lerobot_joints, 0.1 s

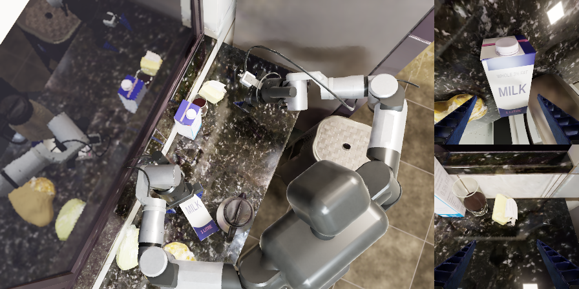R joints -72 -70 74 -101 -58 34 -52, 538 -175 135, 63 33 -70, 47 -88 0, 103. L joints -67 64 -59 -89 97 94 60, 319 245 104, -29 -8 -95, -15 -98 12, 103. Camera 159 244 1541, 18 -15 -97, -61 -79 1
{"right_j1.pos": -71.7, "right_j2.pos": -70.1, "right_j3.pos": 74.3, "right_j4.pos": -100.8, "right_j5.pos": -58.3, "right_j6.pos": 34.4, "right_j7.pos": -51.9, "right_grip.pos": 100, "left_j1.pos": -66.6, "left_j2.pos": 64.2, "left_j3.pos": -59.4, "left_j4.pos": -89.1, "left_j5.pos": 96.7, "left_j6.pos": 94.5, "left_j7.pos": 59.7, "left_grip.pos": 100}

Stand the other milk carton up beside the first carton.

{"right_j1.pos": -71.7, "right_j2.pos": -70.1, "right_j3.pos": 74.3, "right_j4.pos": -100.8, "right_j5.pos": -58.3, "right_j6.pos": 34.4, "right_j7.pos": -51.9, "right_grip.pos": 100, "left_j1.pos": -73.6, "left_j2.pos": 56.7, "left_j3.pos": -68.0, "left_j4.pos": -79.3, "left_j5.pos": 99.4, "left_j6.pos": 99.0, "left_j7.pos": 56.8, "left_grip.pos": 100}
